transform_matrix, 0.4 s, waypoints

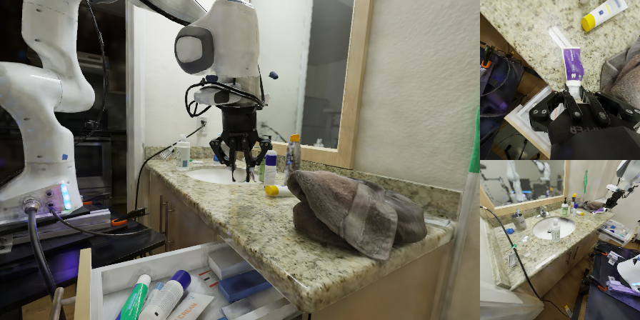R 219 -509 97, 24 7 -97, 43 -90 4, 28. Camera -221 -821 208, 80 58 -14, 59 -80 6
matrix: 0.870 0.430 0.242 0.219 0.427 -0.902 0.070 -0.509 0.248 0.042 -0.968 0.097; gripper: 0.028

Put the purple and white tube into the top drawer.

matrix: 0.942 -0.259 0.215 0.029 -0.236 -0.963 -0.129 -0.559 0.241 0.070 -0.968 0.064; gripper: 0.000
